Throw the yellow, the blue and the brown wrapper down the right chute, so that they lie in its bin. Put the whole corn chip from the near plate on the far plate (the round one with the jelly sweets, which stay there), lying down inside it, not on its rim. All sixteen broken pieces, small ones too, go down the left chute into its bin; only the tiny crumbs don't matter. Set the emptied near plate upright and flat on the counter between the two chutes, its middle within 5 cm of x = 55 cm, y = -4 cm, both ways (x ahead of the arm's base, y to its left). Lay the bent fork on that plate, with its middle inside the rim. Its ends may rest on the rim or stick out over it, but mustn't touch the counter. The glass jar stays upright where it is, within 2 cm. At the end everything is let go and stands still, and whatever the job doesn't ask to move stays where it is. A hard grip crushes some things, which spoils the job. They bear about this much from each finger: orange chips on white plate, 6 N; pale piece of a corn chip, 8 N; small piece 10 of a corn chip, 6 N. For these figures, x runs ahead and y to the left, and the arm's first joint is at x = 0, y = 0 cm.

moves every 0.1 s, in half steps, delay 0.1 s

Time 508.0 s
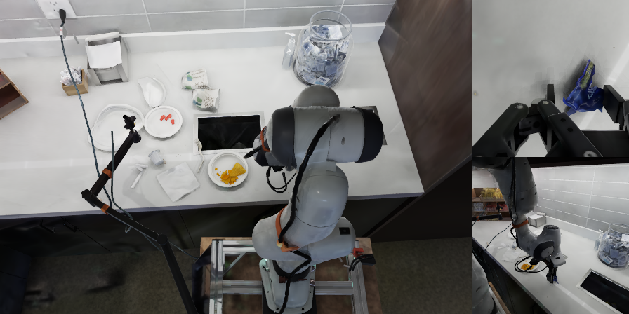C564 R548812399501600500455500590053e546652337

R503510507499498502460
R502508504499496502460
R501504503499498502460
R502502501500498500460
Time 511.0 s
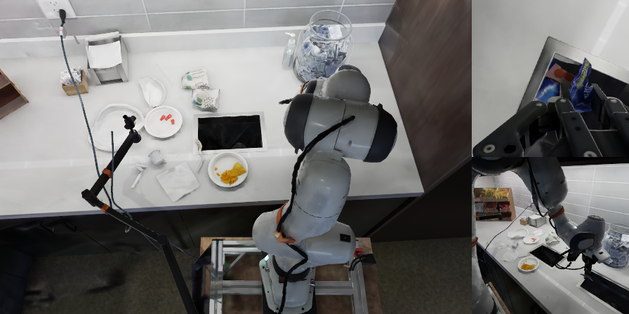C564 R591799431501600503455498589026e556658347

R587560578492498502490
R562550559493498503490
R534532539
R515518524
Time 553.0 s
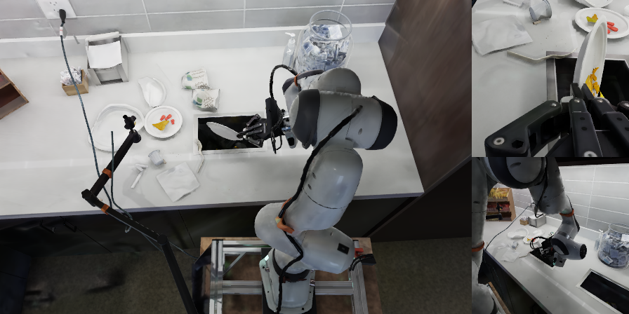C564 R504790419411546500501503600005e558661352

R509488544423534512495
R515494546422534514495
R521502545421532515495
R524508544420530517495
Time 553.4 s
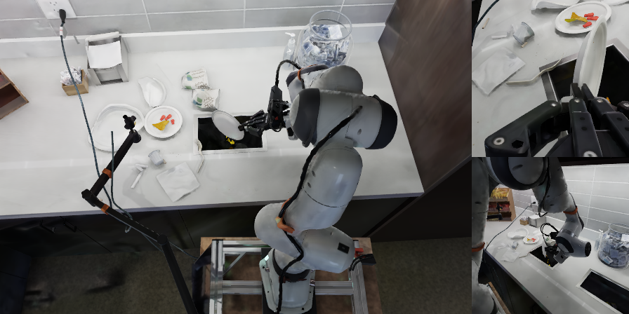C564 R505787424410543500517536592005e559662353

R527514539421528518495
R529518536423526519495
R526520529431522517495
R527520525441518517495
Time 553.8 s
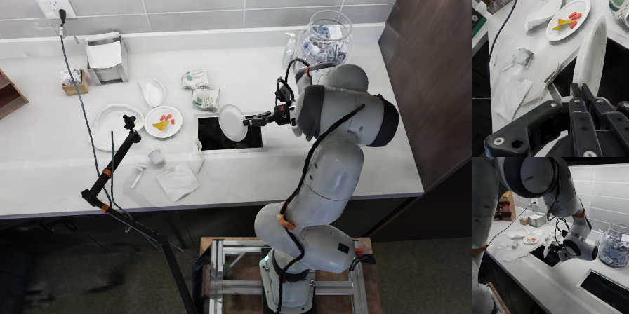C564 R510787429407536500527568568005e562667358

R520518518455514514495
R515514514466508511495
R509510508480504509495
R506506506488502507495
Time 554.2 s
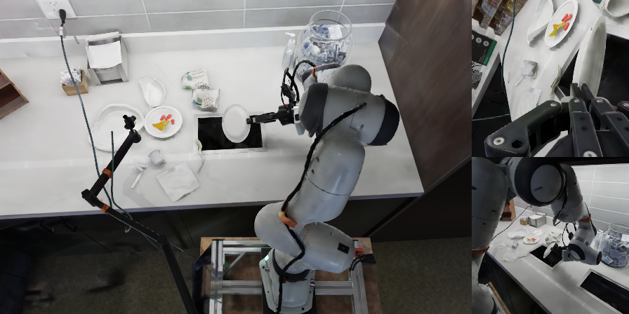C564 R512789432405532500527582549005e565671361

R503506502492500505495
R503504502495498504495
R503504502497498505495
R504506501
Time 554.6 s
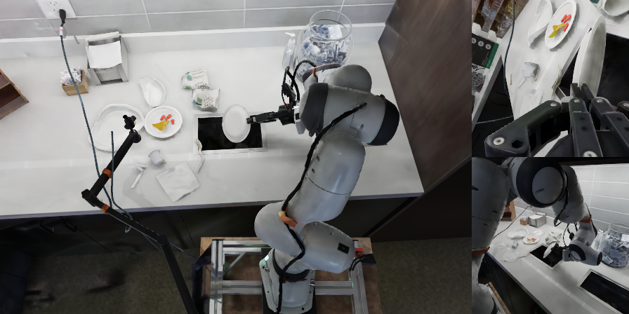C564 R513789432405531500527584547005e566672362

R504508501
R502508501
R497506501
R497502501
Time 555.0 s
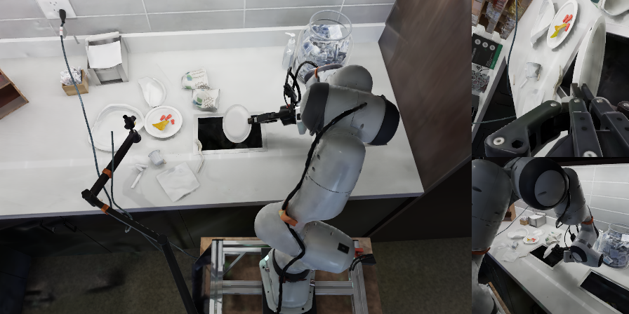C564 R514790432404529499525585546005e566673363

R496500499
hold
hold
hold
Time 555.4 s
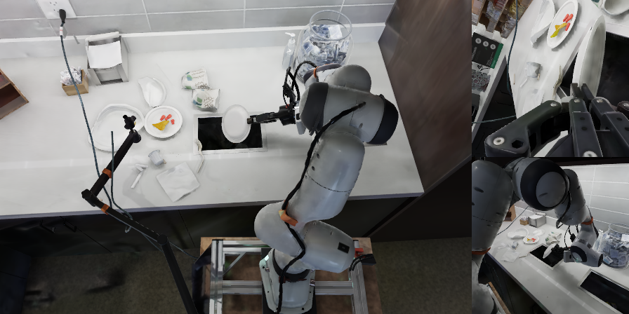C564 R513790432404529498525585546005e566673364

hold
hold
hold
hold
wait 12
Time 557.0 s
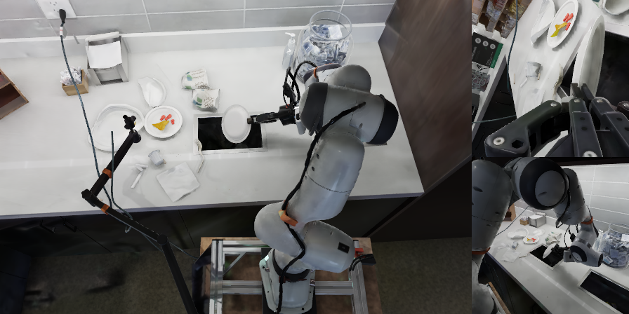C564 R513790432404529498525585546005e566673363

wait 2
R498498496510496499495
R495496492519492496495
R485490479548482493495
R477486469571472489495
R468484458589464484495
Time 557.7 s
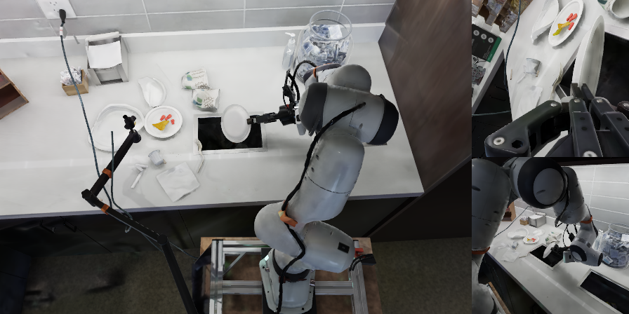C564 R512788430405530497522575562005e564670361

R464482453600460482495
R463482447606456481495
R464480445609456480495
R483486456609458480495
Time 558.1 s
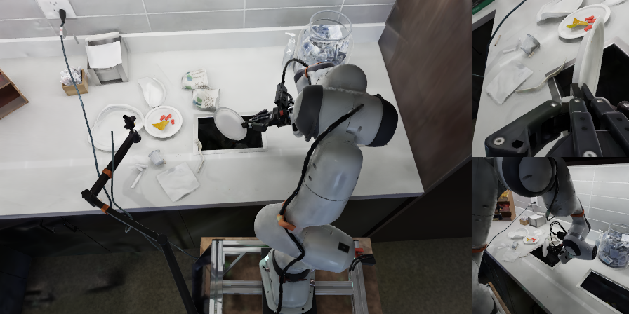C564 R507786423408539495509533594005e560664355

R501490465606462481495
R543504490603470481495
R576518509597476482495
R617532529602478483495
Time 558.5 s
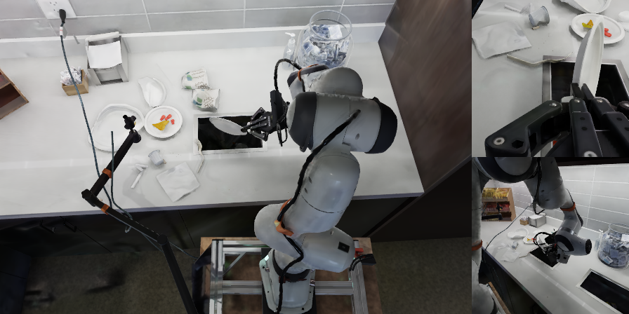C564 R509785419412548499492487599005e557658348

R649542542606478483495
R668550550606478483495
R672556555606480481495
R670564561598484478495
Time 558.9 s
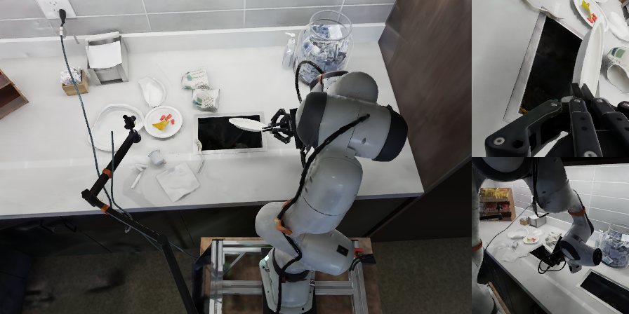C564 R531789423416553516478441577005e562658346

R668570569592486476495
R654570567580488476495
R643568567570490476495
R606560557554492483495
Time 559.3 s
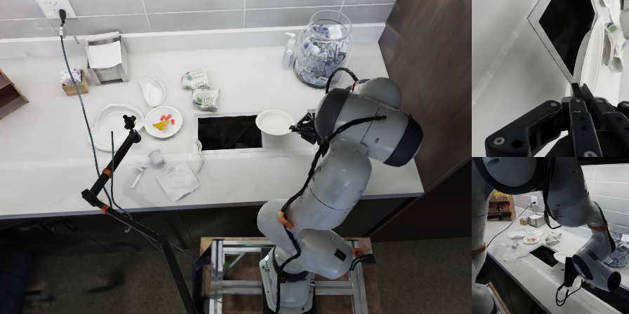C564 R559797429422552536462416539005e573664349

R577554550541494488495
R543550540528496494495
R523550531518498498495
R511548527512498500495
